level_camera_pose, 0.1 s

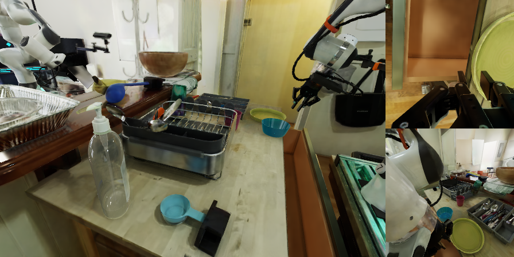R 534 310 890, -33 94 9, -91 -34 22, 26. Camera 387, 1 45 90, 100 -3 0
R633577473467594509409466522026

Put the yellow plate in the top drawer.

R632577474467594507408466520026
